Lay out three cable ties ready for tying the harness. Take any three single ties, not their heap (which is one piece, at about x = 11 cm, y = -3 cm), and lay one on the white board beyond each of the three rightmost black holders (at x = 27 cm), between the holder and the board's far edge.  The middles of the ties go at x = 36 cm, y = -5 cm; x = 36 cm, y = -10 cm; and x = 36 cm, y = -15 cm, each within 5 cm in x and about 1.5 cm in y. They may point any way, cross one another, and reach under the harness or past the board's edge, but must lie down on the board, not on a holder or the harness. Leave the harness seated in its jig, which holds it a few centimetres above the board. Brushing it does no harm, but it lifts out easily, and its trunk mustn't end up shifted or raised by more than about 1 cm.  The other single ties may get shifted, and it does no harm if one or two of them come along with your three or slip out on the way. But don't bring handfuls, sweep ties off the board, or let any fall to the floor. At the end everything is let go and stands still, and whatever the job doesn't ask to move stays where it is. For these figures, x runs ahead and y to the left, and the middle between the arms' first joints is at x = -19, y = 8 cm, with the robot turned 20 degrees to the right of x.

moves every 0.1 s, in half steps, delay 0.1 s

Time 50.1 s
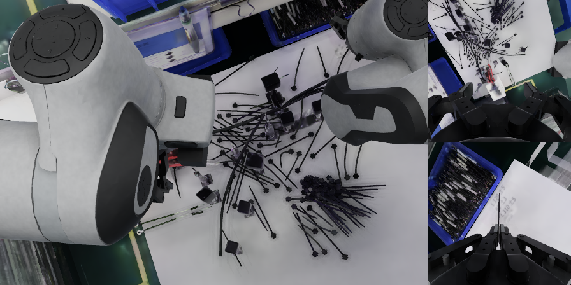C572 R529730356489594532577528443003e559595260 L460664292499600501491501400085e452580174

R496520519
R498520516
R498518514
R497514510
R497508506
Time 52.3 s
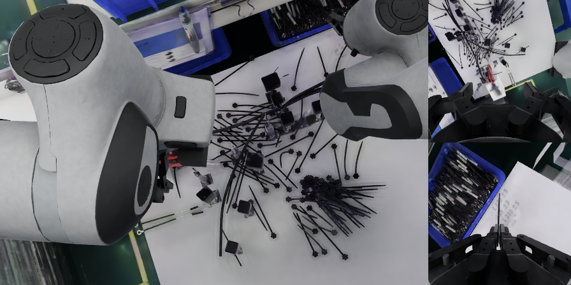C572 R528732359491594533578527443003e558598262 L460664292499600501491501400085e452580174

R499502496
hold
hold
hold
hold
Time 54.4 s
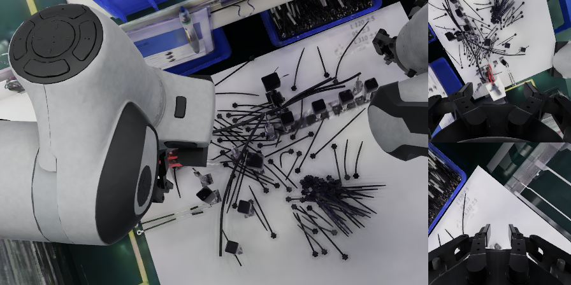C572 R549726342496597523584516449036e568587251 L460664292499600501491501400085e452580174

R542438434483474490508
R530450454487480494511
R522462467490484497500
R512478480492490501500
R504490487494494501500
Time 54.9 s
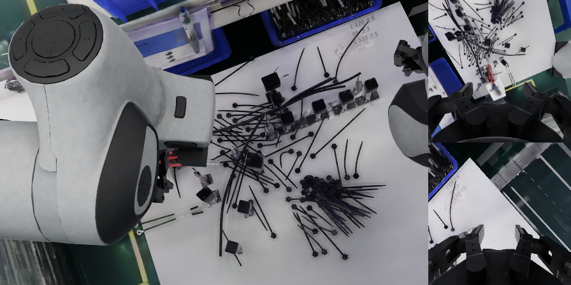C572 R556716333499599516591507459052e571579239 L460664292499600501491501400085e452580174

R499498492494496503500
R497502494494496503500
R497500494494496503500
R499500496
hold
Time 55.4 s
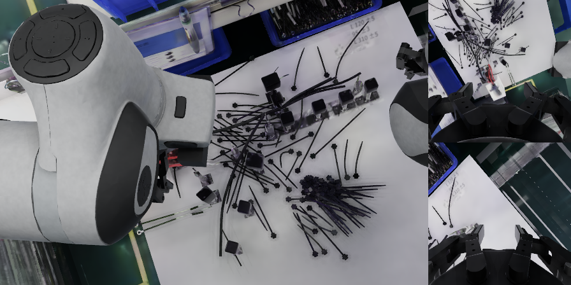C572 R556716332499599515592507461052e571579237 L460664292499600501491501400085e452580174

hold
R499496504
R499496506
R497498506
R499500504
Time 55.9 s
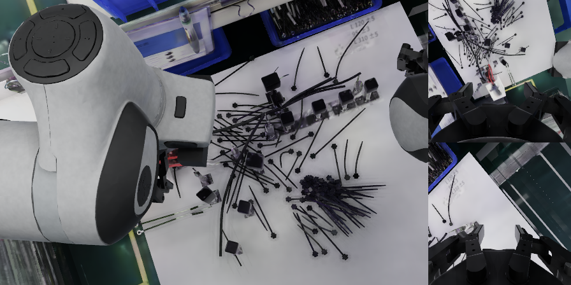C572 R556715331498599513592507462052e571579237 L460664292499600501491501400085e452580174

hold
hold
hold
hold
hold
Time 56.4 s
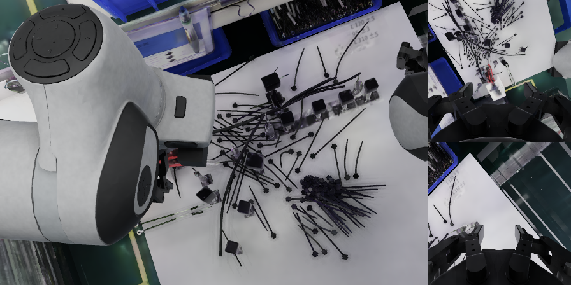C572 R556715332498599514592507462052e571579237 L460664292499600501491501400085e452580174

hold
hold
hold
hold
hold
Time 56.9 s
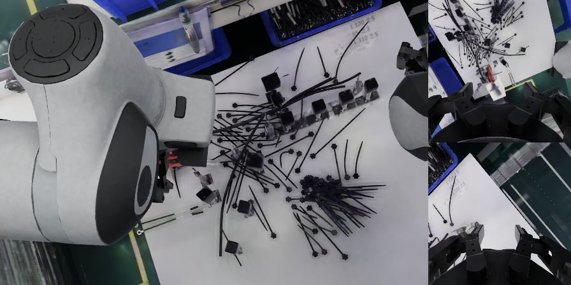C572 R556715332498599514592507462052e571579237 L460664292499600501491501400085e452580174

hold
hold
hold
hold
hold
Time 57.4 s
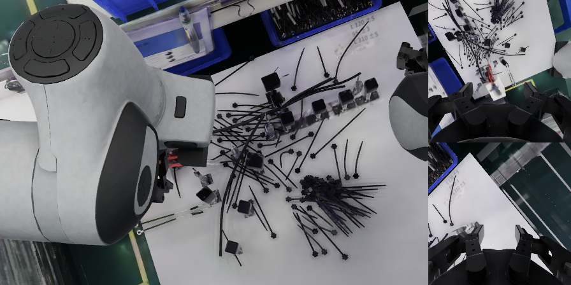C572 R556715332498599513592507462052e571579237 L460664292499600501491501400085e452580174

done
